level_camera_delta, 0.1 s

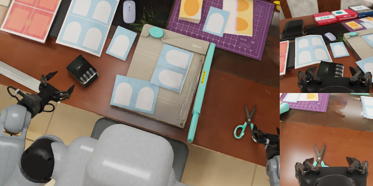R 510 1463 193, 12 81 58, 99 -4 -15, 89. L -291 1376 373, 44 58 68, 83 3 -56, 89. Camera 1589, 0 97 22, 100 0 0

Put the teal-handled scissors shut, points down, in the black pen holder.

R471541486490504505500
